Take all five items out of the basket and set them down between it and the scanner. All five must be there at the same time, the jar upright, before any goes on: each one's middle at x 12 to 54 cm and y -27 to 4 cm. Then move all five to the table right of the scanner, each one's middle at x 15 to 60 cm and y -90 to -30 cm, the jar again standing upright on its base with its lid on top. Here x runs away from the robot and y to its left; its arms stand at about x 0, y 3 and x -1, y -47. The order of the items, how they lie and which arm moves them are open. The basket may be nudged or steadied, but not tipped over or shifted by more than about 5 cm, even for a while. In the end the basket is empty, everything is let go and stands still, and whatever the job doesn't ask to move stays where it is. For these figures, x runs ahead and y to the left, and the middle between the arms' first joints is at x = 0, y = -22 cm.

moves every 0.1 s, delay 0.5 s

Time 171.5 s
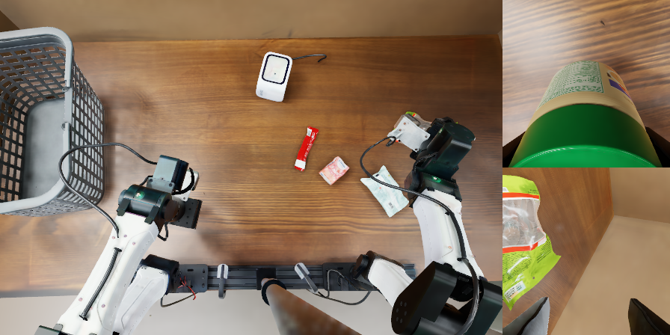C572 R616680334552546572520412542056 L456699285503599513597500477067

hold
L511493504497504499500
L521487507494507499500
L532484511493510499500
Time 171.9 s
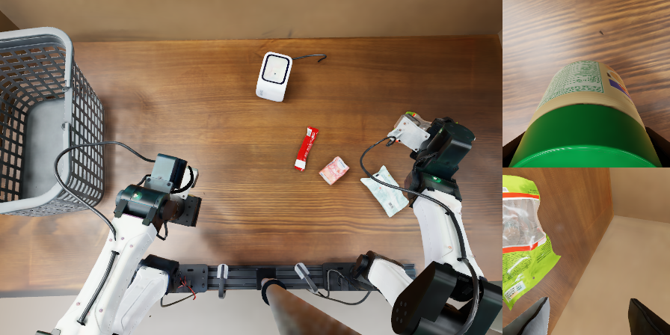C572 R616680334552546572520412542056 L456697286503599516597500477067

L537485510492511499500
L538485508492511499500
L540486507492511499500
L542487506493511500500
L543488505493511500500
L530493503494506500500
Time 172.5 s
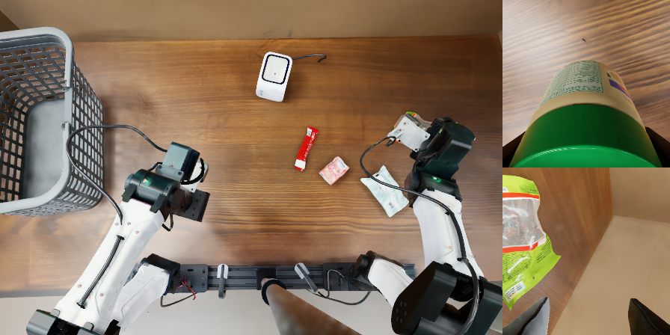C572 R616680334552546572520412542056 L464692289503600509594500466067

L530495502495506500500
L534495501495508501500
L542493502495511501500
L530497501495507500500
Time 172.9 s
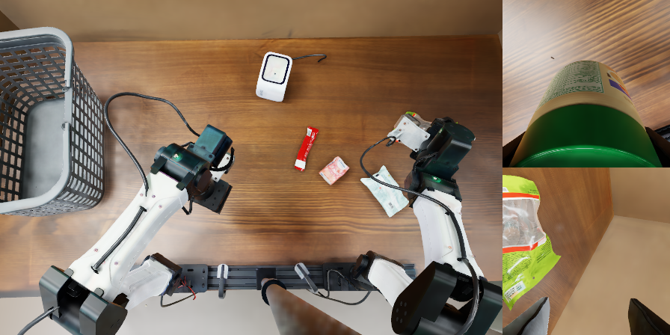C572 R616680334552546572520412542056 L477686293503600503588499453067

L530500500496507501500
L534501499496508501500
L544502500496511502500
L530504499496507501500
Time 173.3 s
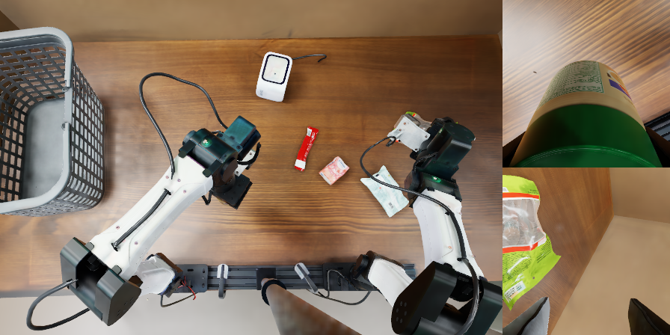C572 R616680334552546572520412542056 L488682294502600500583498445067

L529508499497507501500
L533509499498508501500
L543512499498511502500
L529512498498508502500
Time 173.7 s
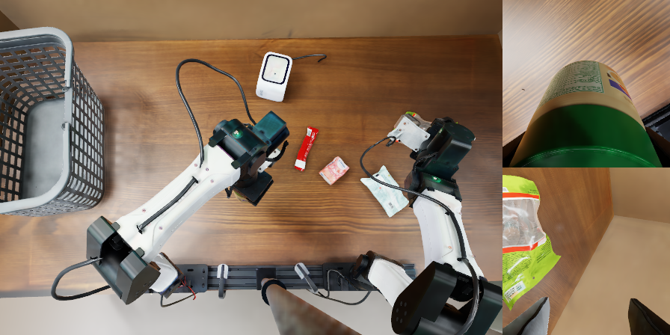C572 R616680334552546572520412542056 L499680296501600498577498437067

L527515498498508502500
L531516498499509501500
L540520498499511501500
L527519497498509502500
